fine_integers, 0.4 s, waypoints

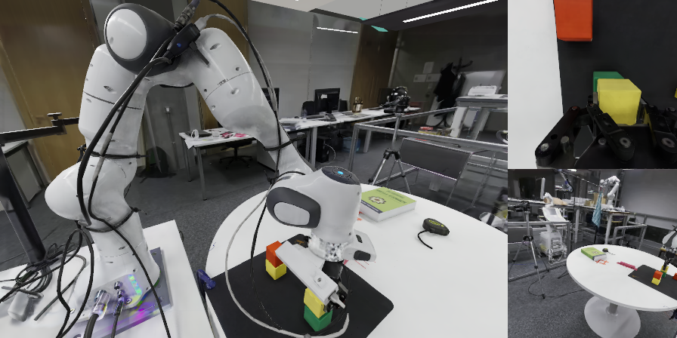R 414 -336 79, -2 2 -100, -7 100 2, 50. Camera 113 -578 575, 43 82 -37, 88 -48 -3
41381,-33571,7934,1095,-31192,-379,5038

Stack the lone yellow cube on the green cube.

41476,-34097,7543,1091,-31336,-8,8660
